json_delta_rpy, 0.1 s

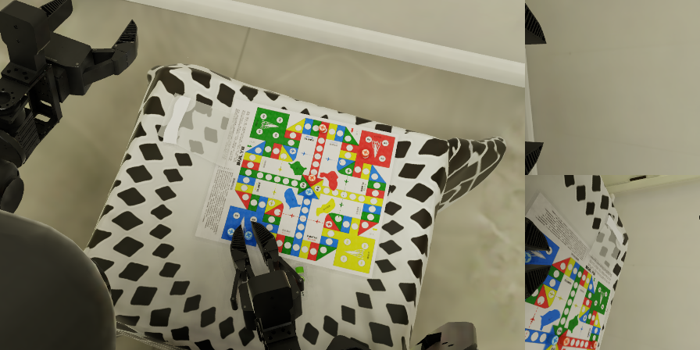R 353 -45 24, 81 47 -36, 51 -86 1, 15. L 578 218 184, 95 -14 -27, -15 -99 0, 94. Camera 95 -131 967, 35 9 -93, 25 -97 0

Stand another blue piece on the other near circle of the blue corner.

{"right": {"position": {"x": 0.1, "y": 0.2, "z": 3.1}, "grip": 0.27}}
